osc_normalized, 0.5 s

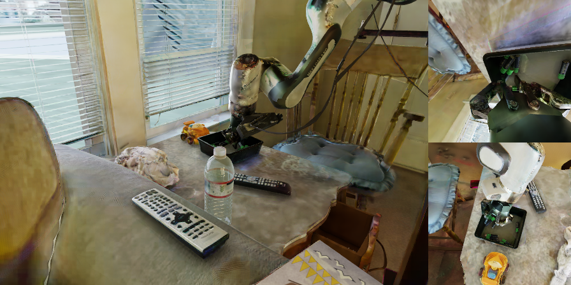R 679 -84 25, 20 -36 -91, 48 85 -23, 32. Camera 222 786 449, 50 -77 -40, -83 -55 2

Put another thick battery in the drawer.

[0.001, 0.000, -0.006, 0.010, 0.005, 0.011, 1.00]
